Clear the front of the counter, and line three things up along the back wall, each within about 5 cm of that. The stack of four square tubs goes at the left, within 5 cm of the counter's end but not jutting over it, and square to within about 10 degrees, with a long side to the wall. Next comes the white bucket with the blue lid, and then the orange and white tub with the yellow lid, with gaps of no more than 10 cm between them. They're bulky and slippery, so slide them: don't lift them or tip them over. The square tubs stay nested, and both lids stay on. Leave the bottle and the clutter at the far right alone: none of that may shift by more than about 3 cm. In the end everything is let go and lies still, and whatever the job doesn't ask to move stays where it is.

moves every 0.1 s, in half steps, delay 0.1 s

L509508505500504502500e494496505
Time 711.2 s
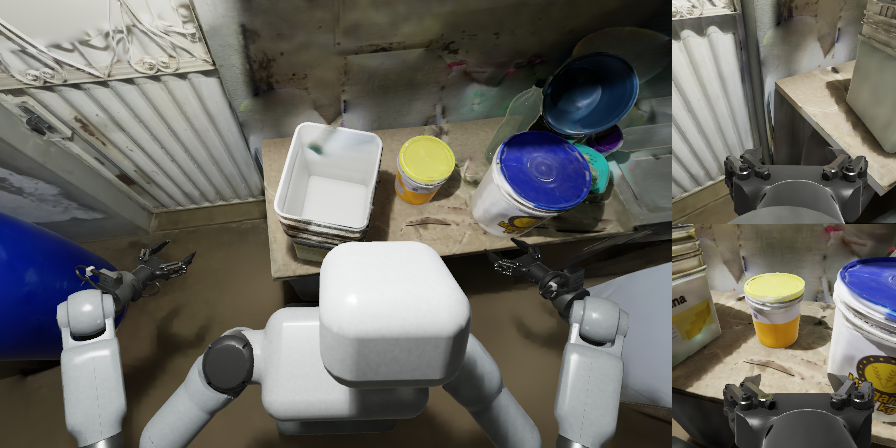C567 R621730336469558575592500538090e614697192 L395730333531558576593497464090e396698194

L534532523501512508500e479482514
L572564540501522514500e459466532
L622588543503534514500e444454547
L663598531505542510500e435448564
L700596508508546501500e433448578
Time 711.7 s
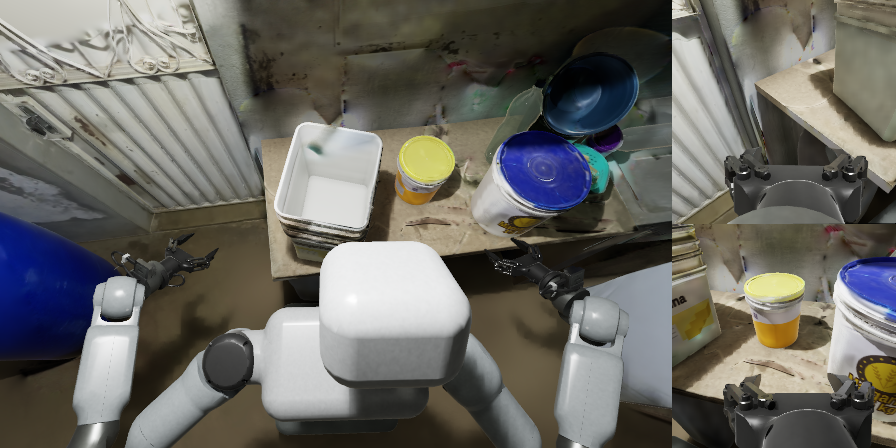C567 R621730336469558575592500538090e614697192 L412742341538558572585509448090e388691201

L721584478509546491500e437452586
L722564446508540481500e444458591
L706536425506532473500e454468588
L673514416501524470500e465478579
L628500428498516474500e475486562
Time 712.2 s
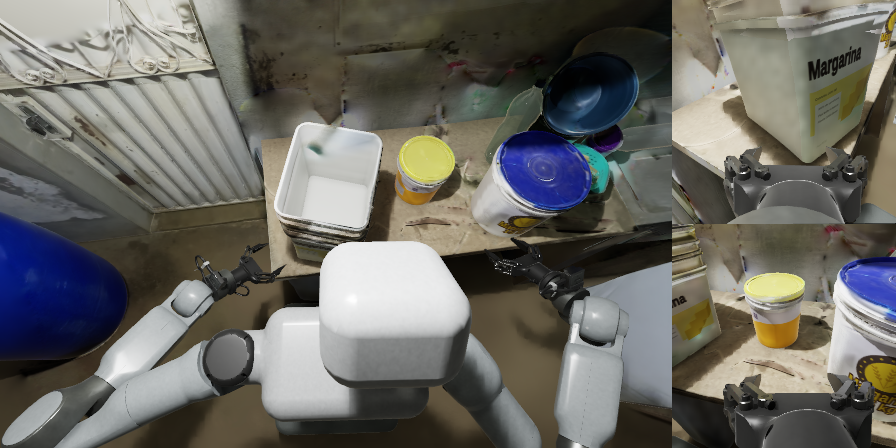C567 R621730336469558575592500538090e614697192 L459757336564546561566508425090e374681221

L574498451496508482500e485494539
L530498477499504492500e495498514
L507502493
hold
hold
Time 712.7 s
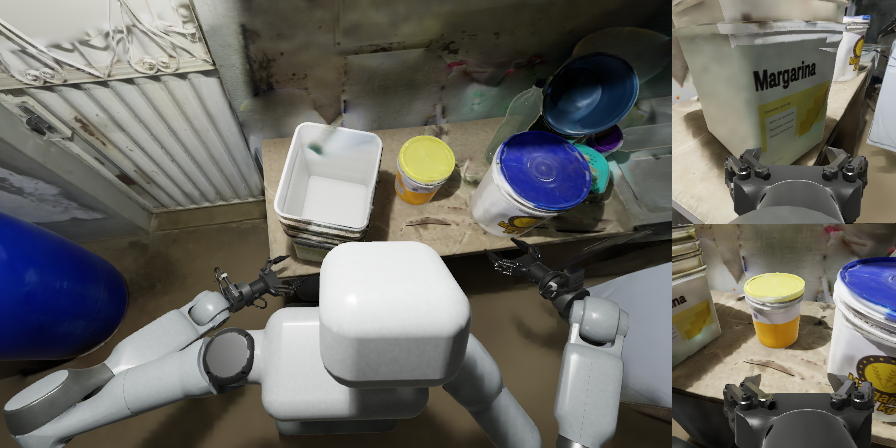C567 R621730336469558575592500538090e614697192 L477757326574537556560500420090e371679230

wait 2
R496500504500498500500e506496503
R487500513500492498500e521484514
R474504528497484494500e543468530
R460508542495474494500e565454550
R441512554495466494500e579444573
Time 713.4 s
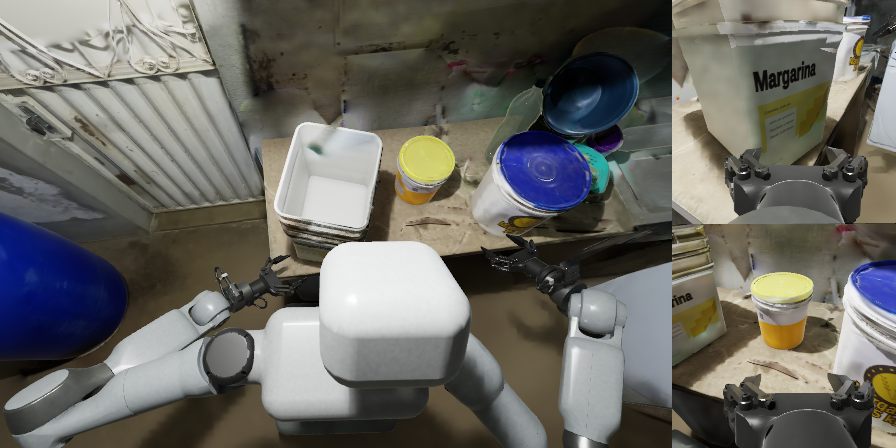C567 R618730338466559573590498543090e618694195 L477757326574537556560500420090e371680230

R421522559493460495500e587440593
R397534561492456497500e587440615
R377544561492452501500e582446635
R358554551490450505500e574458652
R343564538489450509500e561474661
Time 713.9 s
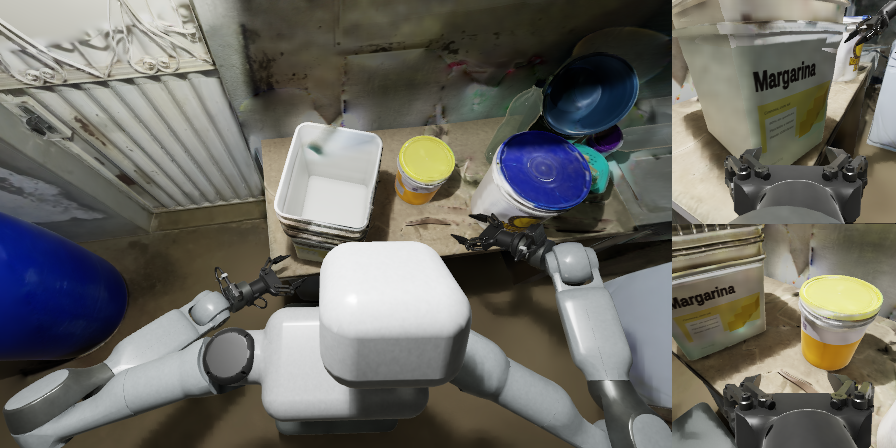C567 R594737354442563553567499574090e639681222 L477757326574537556560500420090e371680230

R332566525489452513500e545490665
R328568507489454517500e529506662
R329564491490458521500e514522653
R340560480488462521500e500534639
R357550473490468519500e493540621
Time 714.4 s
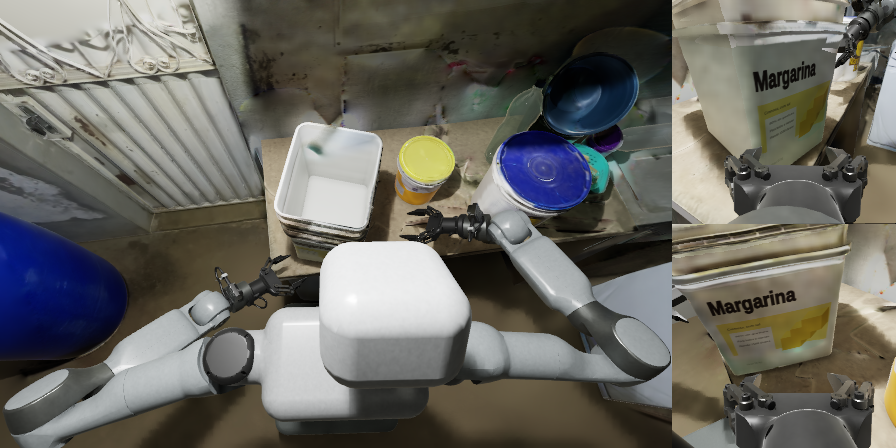C567 R554751358420555521533512594090e648680259 L477757326574537556560500420090e371680230

R379540469489474517500e487540596
R409528474491482515500e486534570
R444516485497490510500e490522541
R477508492e495508516
R496506498
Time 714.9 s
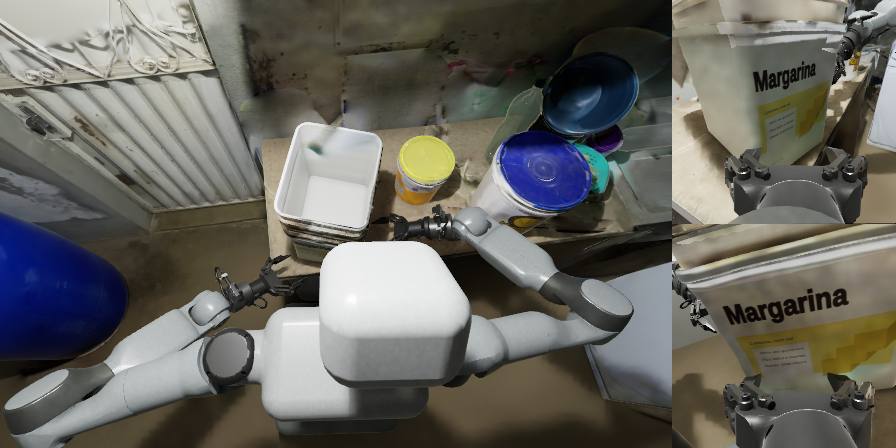C567 R531758352411546504515520597090e646687278 L477757326574537556560500420090e371680230

hold
hold
hold
hold
R494500503 L503502508500500500460
R490500503 L505502516500500500460
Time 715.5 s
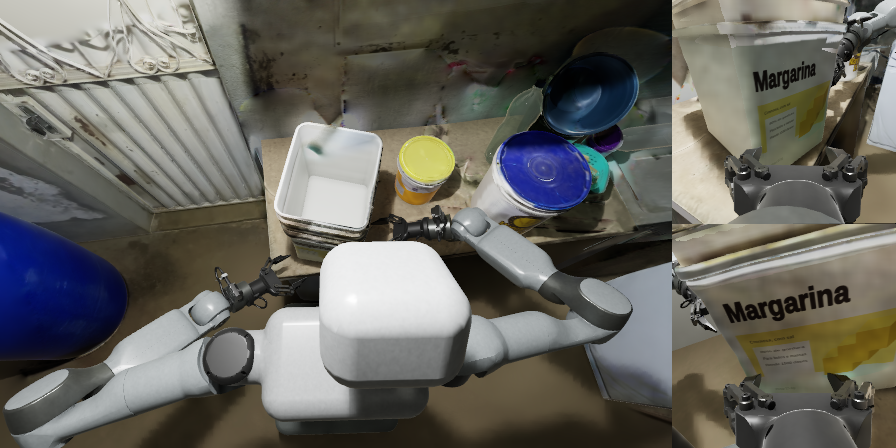C567 R531758352411546504515520597090e645687278 L477757326574537556560500420084e371680231

R488500503 L506504518498500500460
R486502501 L504506518498500502460
R486502501 L504506520500500502460
R486502501 L504504520500498500466
R486502501 L504506520500500500482e494508525
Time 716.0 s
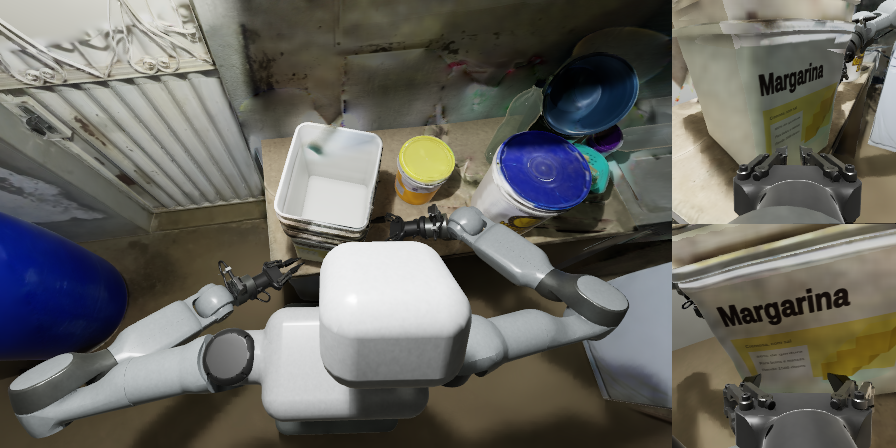C567 R528759354411546505515520597090e645688280 L479757331574537556560500420012e369681238

R486502501 L504504520
R486502501 L504506520
R486502501498498498500 L504506518
R488502501 L504506518
R488498503 L504504520
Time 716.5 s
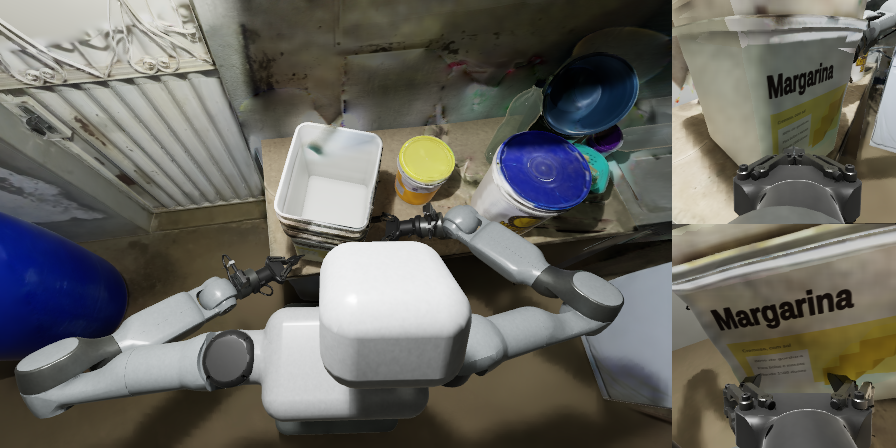C567 R525759354411546504515521597090e644689283 L481758335575537556560500420000e367682245

R484500505500502500500 L494504521
R478500506500506500500 L482502522
R472498501500508502500 L472500527
R466496497500508502500 L468500529500496500500
R462496497500510502500 L465502533
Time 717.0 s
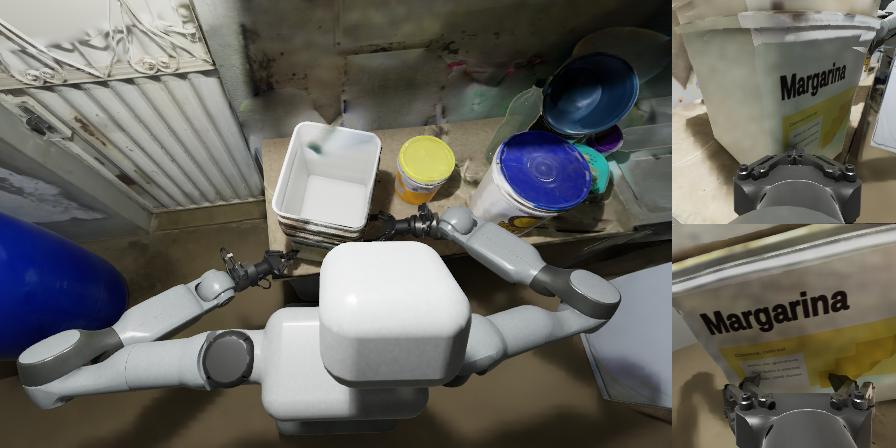C567 R522760356412547509520521596091e644690284 L478758341575537555560499420000e367682249

R460494500500510502500 L465500533
R500500500500500500500 L500500500500500500500
R500500500500500500500 L500500500
R510504525502510498500 L507498491
R496500502 L496502502
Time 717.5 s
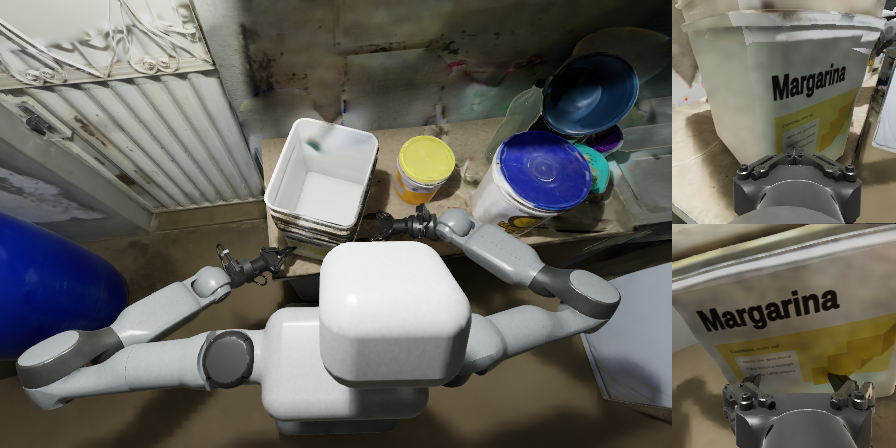C567 R520760359413547513525520595090e644690284 L475758343575537555560498420000e367682248

R497500494
R498500496
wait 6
R494500501 L494500505
R486502503500504500500 L491502509
R474502504498506500500 L486502519
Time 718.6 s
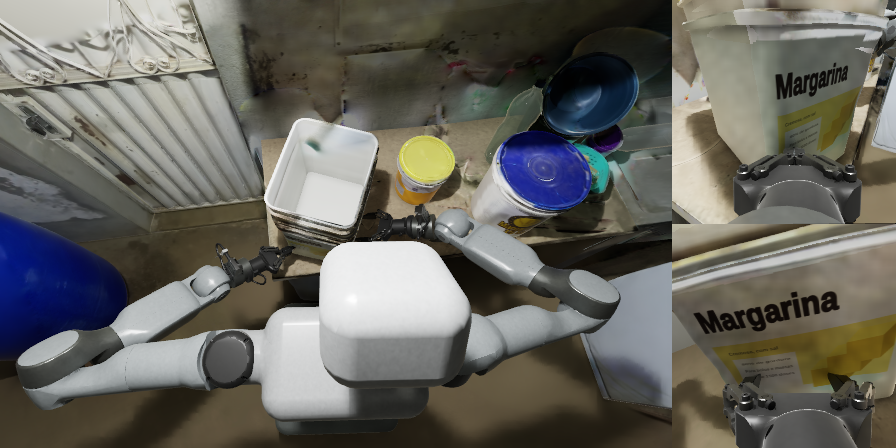C567 R520760359413547514526520595090e644690284 L475758343575537555560498420000e367682248

R472504501498506500500 L482502524
R466500503500506502500 L476500528
R464498501500508502500 L471498531
R468496501500508502500 L469496535
R470496501500508502500 L469496535
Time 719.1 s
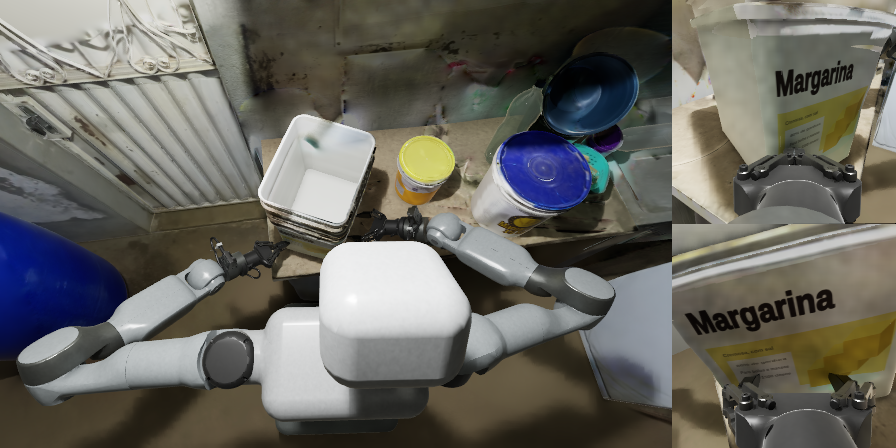C567 R515761361415547522534520592092e643691286 L470759348575537554560497420000e367682250

R470496503498508502500 L469496537502498502500
R468496503498508502500 L467496539
R465496511500514502500e492512519 L468494541504494502500
R460494500500508502500 L462494546504494504500
R468494499498508502500 L471494537
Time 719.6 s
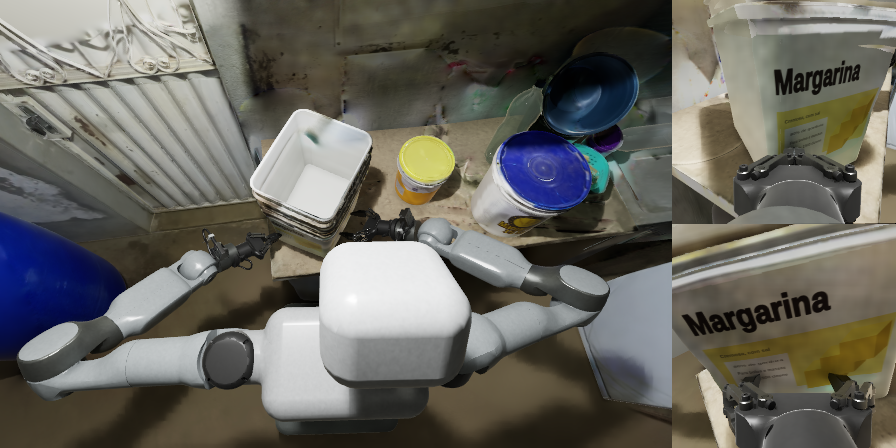C567 R510761364417547530543520588091e642693288 L463760355574538555561498420000e367682252

R466496503498508502500 L471494539
R468496505500508502500 L473494539502496500500
R468496507500508502500 L473494539
R470494507500510502500 L475496536
R462498520502514500500e481524532 L470494543
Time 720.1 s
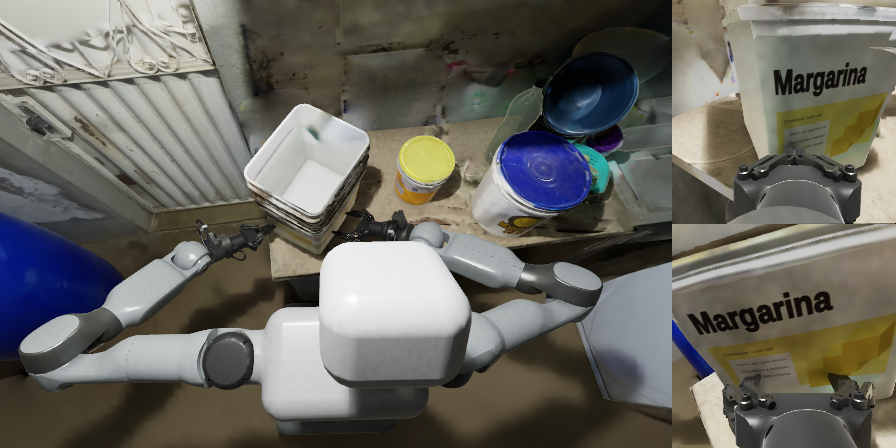C567 R506761366420547537551521584091e640695291 L457759362574538556561497421000e367681256

R452496506500508502500 L468494547504496502500
R463496507500508502500 L479496538
R465496507500508502500 L481496540
R458498520502514502500e473528539 L480494542502496502500
R450494506500508504500 L476492542
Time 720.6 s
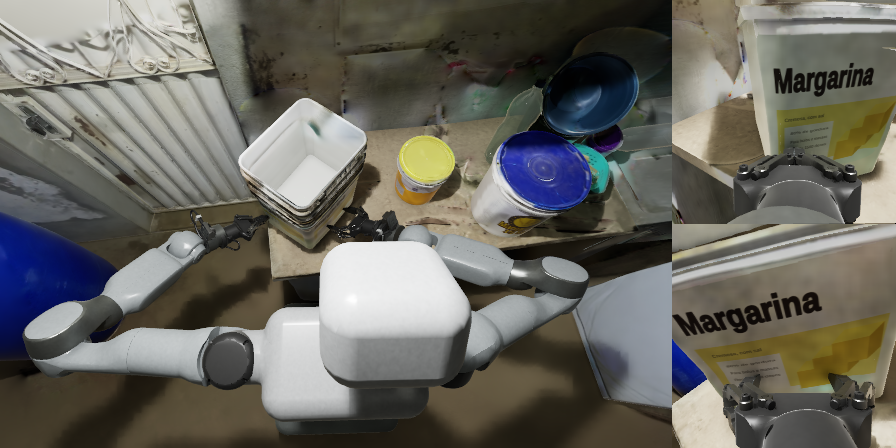C567 R501761371425548546561520577091e637699296 L451759372573537557562498422000e367680263

R463492507500508504500 L481494536
R467492509500508502500 L483494540
R469492511500508502500 L483494540
R458494526500516502500e462532546 L482494542502496500500
R449494513500510504500 L480494544
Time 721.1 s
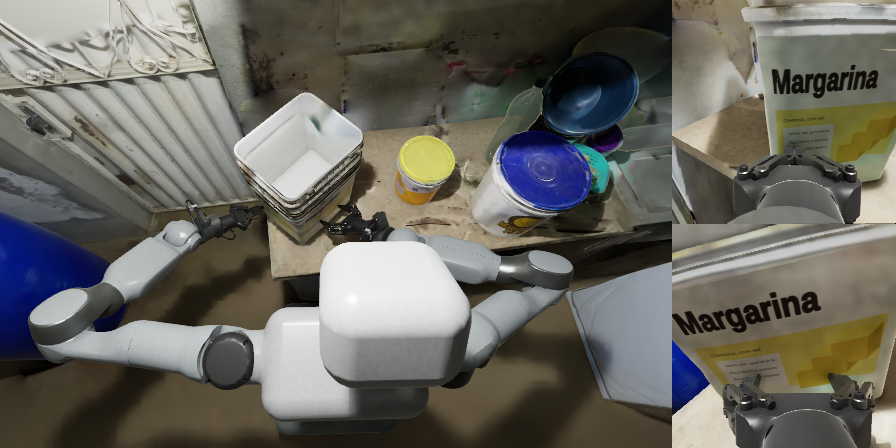C567 R496761374430548554568520570091e633704302 L446759380572538558563499423000e368679269

R467492513502508502500 L487498537
R468494523502512502500e465526533 L490496541
R457494516500508504500 L488496543
R471494515500508502500 L493498537
R481492508 L498498524
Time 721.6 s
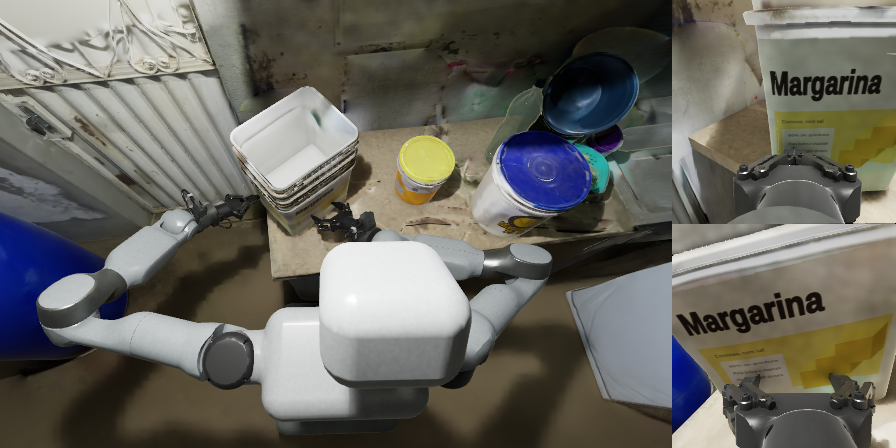C567 R491761378435547560574520564091e626709309 L442759389571537560565499424000e369678276

R483494510500504502500 L500498522500498500500
R481494514500506502500 L498496524
R481494514502506502500 L498496526
R487494509 L501496516
R491494507500502502500 L503498512
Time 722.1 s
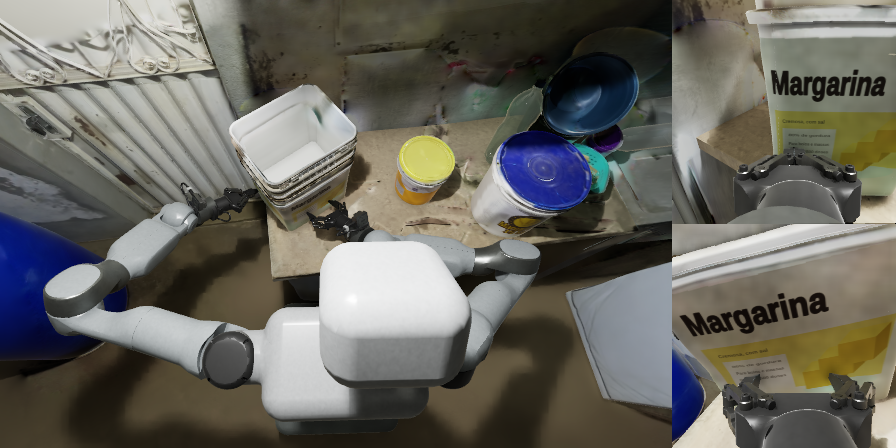C567 R487761380439547563578520560091e621712312 L440759396570538560566499425000e370678281

R491494509500504502500 L505496514
R491494511 L503496514
R493496509 L505496512
R493496511502504502500 L505496512
R493496511 L505496514
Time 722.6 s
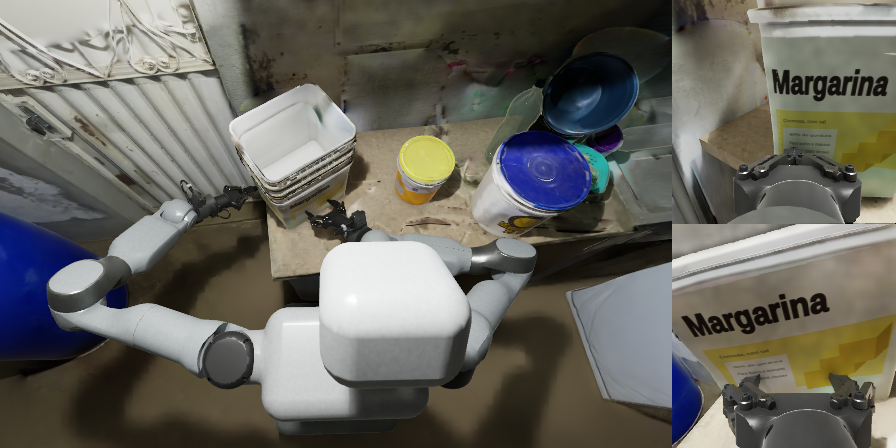C567 R486761381440547565579521558091e620713314 L439759398570538560566499425000e371677283

R493496511 L505494512
R497496508 L505494508
R497496506 L506494503
R499496506 L506494503
R499496506 L506494503
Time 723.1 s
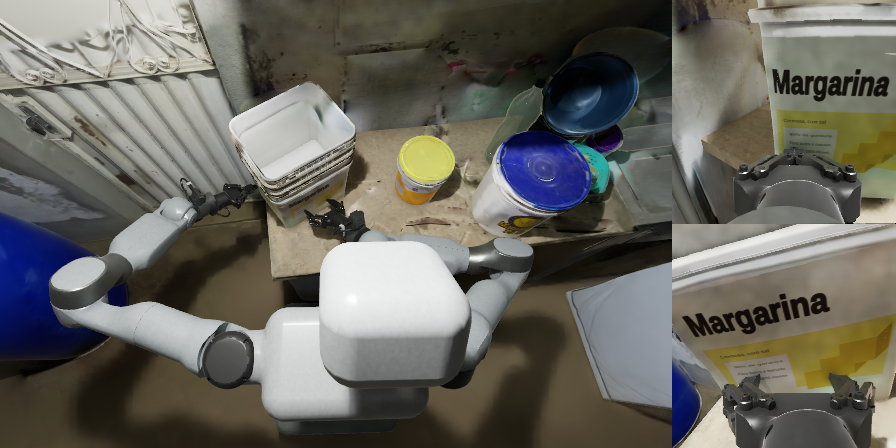C567 R486760382441547566580521557091e619714314 L439759399570538560566499424000e371677285

R499496506 L506494503
R500500500 L500500500
hold
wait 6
R497500506500502500500 L499500510
R493500513500506500500 L498500520
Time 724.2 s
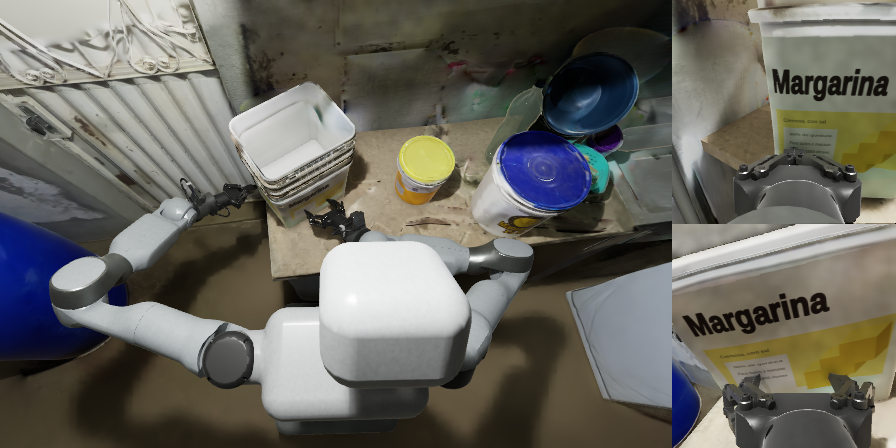C567 R486760382441546566580521557091e618714314 L439759400571537560565499424000e372678285

R488502521500510500500 L499500532
R485504533500516498500e458520528 L500496540
R478502528498512500500 L500496542
R484500528500510502500 L501498538500500500500
R487498529500512500500 L504498540
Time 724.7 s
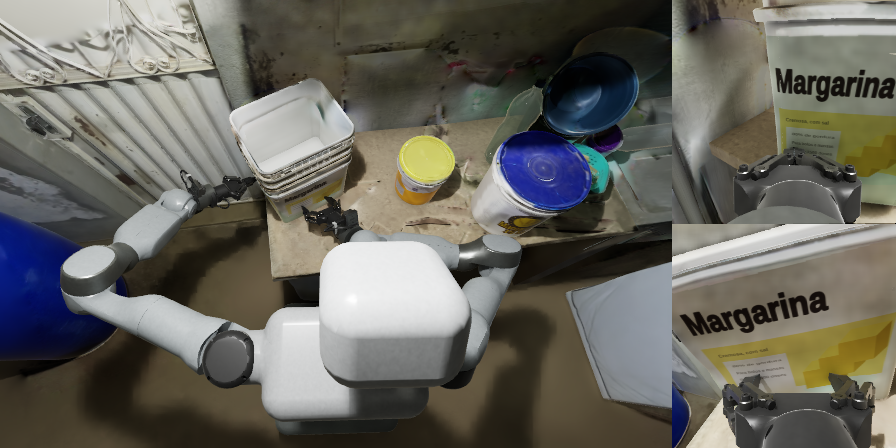C567 R483761386446547570584521550091e613717318 L438759408570537561566499425000e374678292

R487502531500512500500 L506500540500498502500
R487500529500512500500 L506500540
R491498529500512500500 L509500537
R492498527500512500500 L509500537
R493498529502512500500 L510500539500498500500
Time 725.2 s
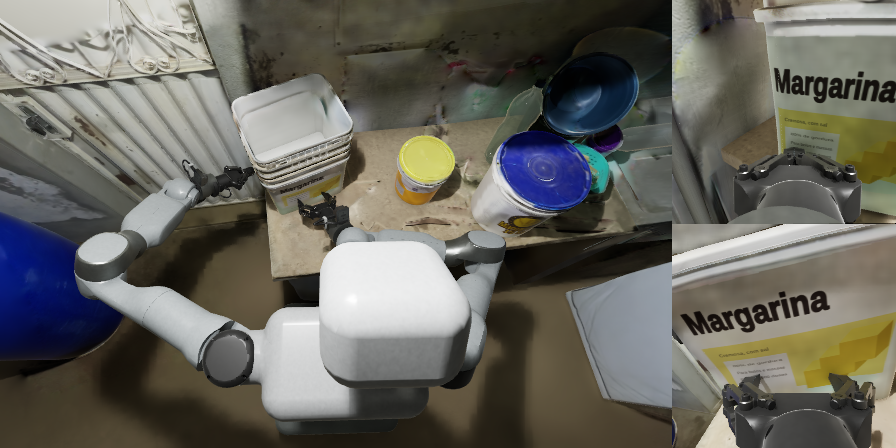C567 R480761391454547575588521542091e605720322 L437759418569538562567499426000e378679300

R491498531502512500500 L512500543e521508534
R495498533500514500500 L512502545
R498500542500518500500e457514516 L520506570e540516561
R491498539502516500500 L519500560
R493500531500512500500 L509504537500498500500
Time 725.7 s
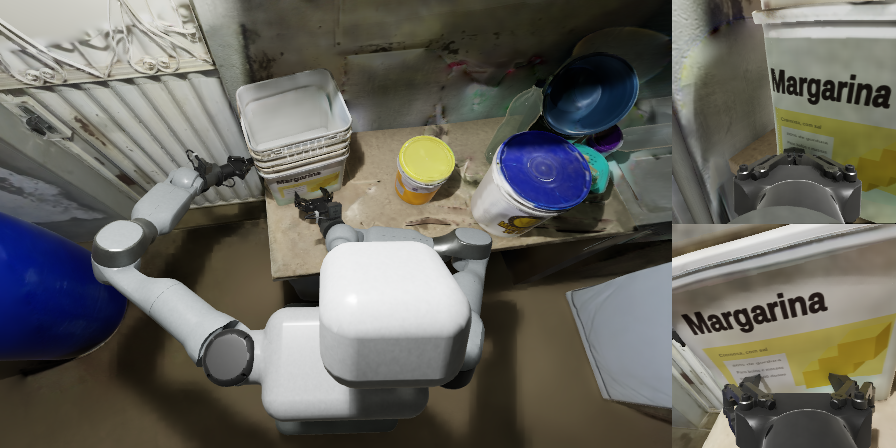C567 R479761397461547579592521534091e598723325 L439759427568538563568500427000e383680307

R493500531500512500500 L509506537
R497498530500512500500 L516502539
R497498530500512500500 L518502539
R497498532500512500500 L520502538
R501498530500514500500 L524502542498500498500e538508539
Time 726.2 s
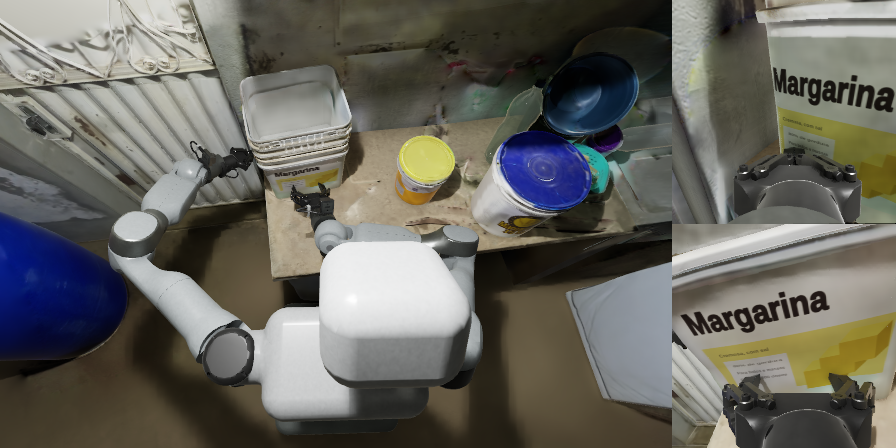C567 R477761402468547582595521525091e590725328 L440759437567538564569500428000e388683314

R500502550500520498500e449508515 L526502548
R490500541500514500500 L522502538
R506482503500506500500 L498490500
R519466468498502498500 L477472466
R522462456496500498500 L464464455
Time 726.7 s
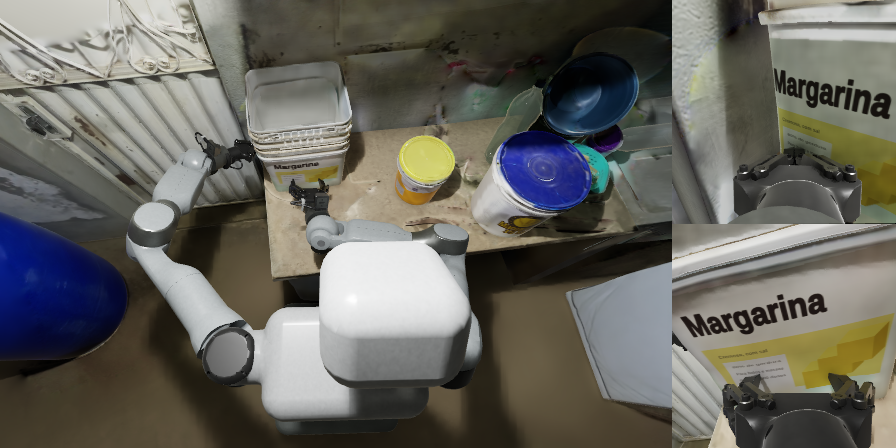C567 R477761407476547585597521515091e584726329 L442759445567537565570499428000e395685321

R544456456488502499500 L449454446500498502540
R572446455482504498500 L444446431500500502540
R592428470482508498500 L437436427500500500540
R599428481480512498500 L437438425498500498540
R562452496490510501500e537456507 L466462453500500498540
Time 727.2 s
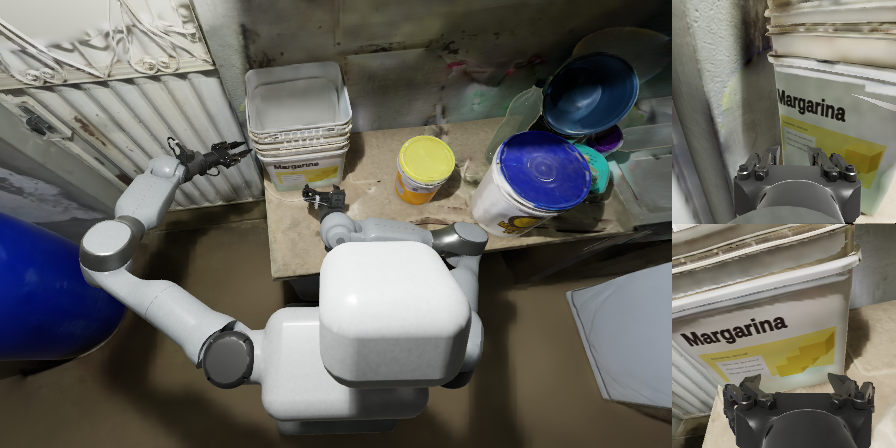C567 R493749395481561577598520508090e594720329 L427744429566538565570500429047e381675304

R521476508e517472507 L491488485500500500536
R504502504 L508504495498502502521
R502504502 L500502498500500500509
R500500500 L500500500
R500500500 L500500500
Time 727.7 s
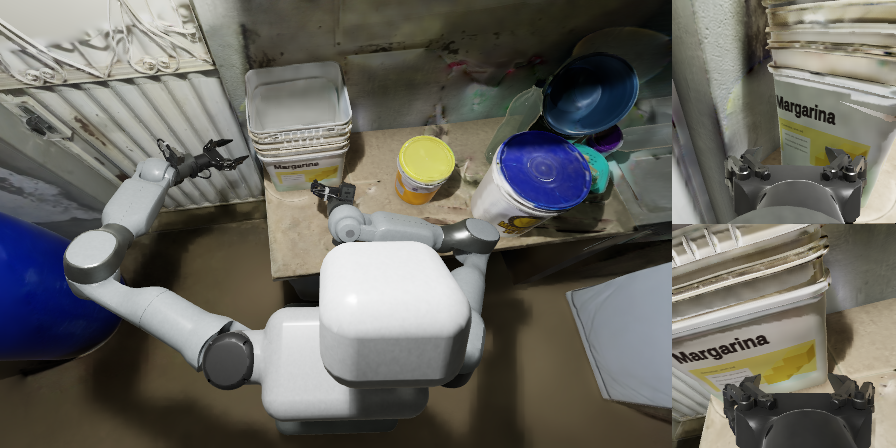C567 R498744396483562577598522505090e598715329 L425741425567537565570500428089e377673298

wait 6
R516508501e514490497
R560524503498508496500e547464490
R623542505493518495500e588428476
R681550504491528493500e618402455
R731550497490538495500e632390428
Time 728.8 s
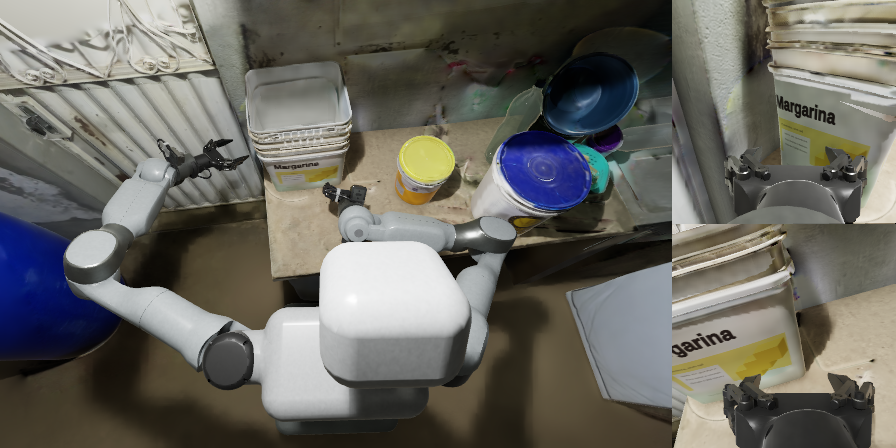C567 R508749395487565575598521499090e606709328 L425741425567537565570499429089e377673298

R747544482488546499500e628394406
R736534469490550503500e609412396
R689522463493542507500e582436404
R620512469496528504500e550462431
R553500487500514502500e521484468
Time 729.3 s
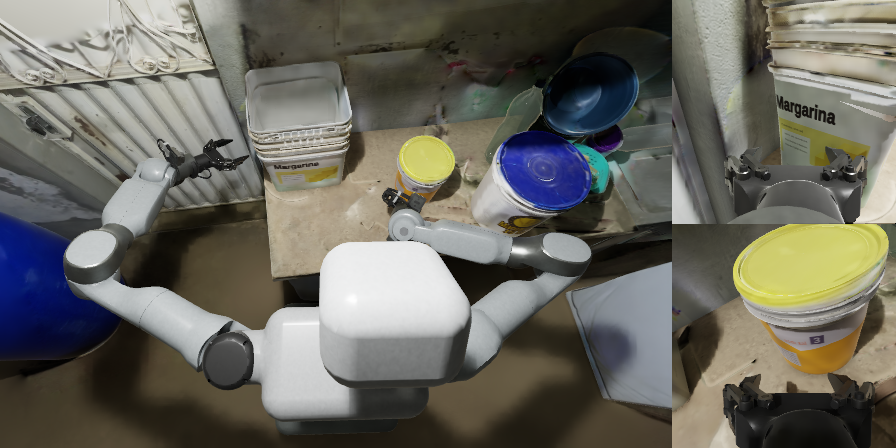C567 R563761389514573567589520460090e633686307 L425741425566537565570499429089e377673298

R510498495
hold
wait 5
R507500515502500498500
R517500533506502497500
R522500544508504497500
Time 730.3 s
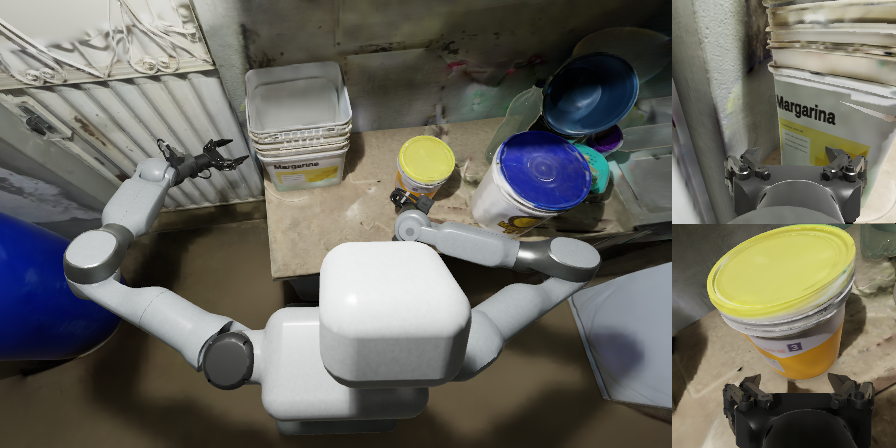C567 R568761390516572568588521457090e635684304 L425741425566537565570499429089e377673298

R522502544506504495500
R531504549504504496500
R539504557501502494500
R541502551e497488506
R547498552502506496500e495486509
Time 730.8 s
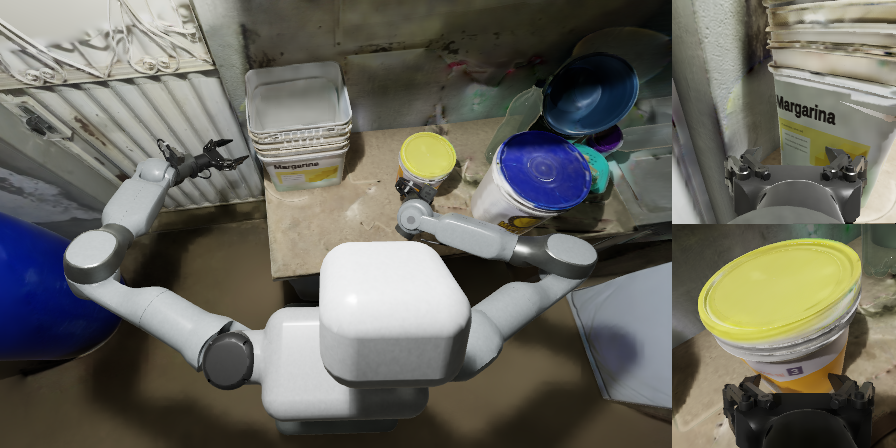C567 R574761401519569570588520456091e634684306 L425741425566537565570499429089e377673298

R552496560501506494500
R541496549501504494500
R540498547503504494500
R545498554503504494500
R542498544502504496500
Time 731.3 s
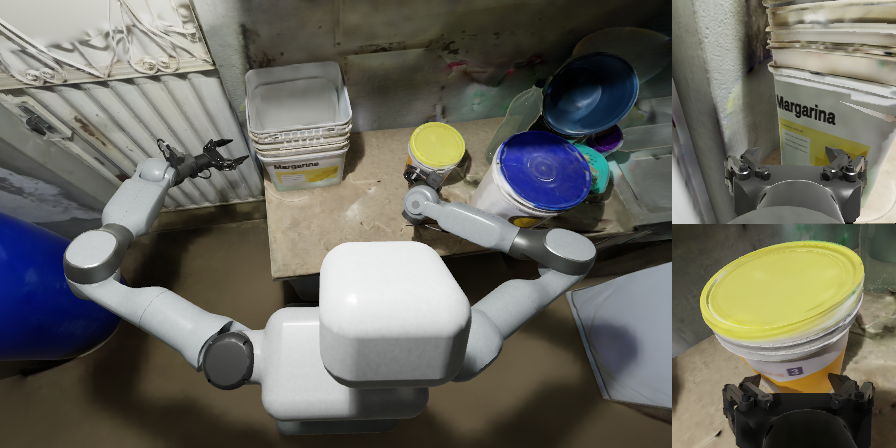C567 R582761411523568570587517454091e633682307 L425741425566537565570499429089e377673298

R544500544500504496500
R547498554501504494500
R542496546503504494500
R540496545501504494500
R545500554501504494500
